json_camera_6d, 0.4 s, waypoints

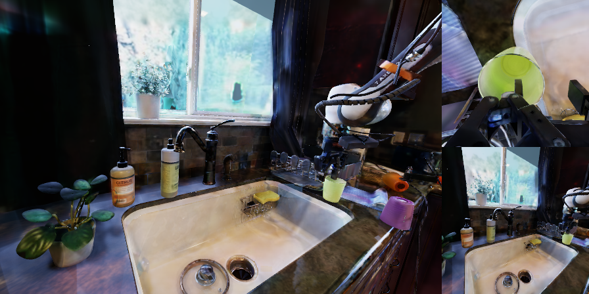R 421 122 696, 0 97 25, -95 8 -30, 55. Camera 324, 7 -98 -20
{"arm": {"position": [0.421, 0.122, 0.696], "rotation": [0.311, 0.232, -0.922, -0.950, 0.079, -0.301], "gripper": 0.055}}

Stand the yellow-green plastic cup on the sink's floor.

{"arm": {"position": [0.421, 0.147, 0.701], "rotation": [0.311, 0.223, -0.924, -0.951, 0.078, -0.301], "gripper": 0.051}}
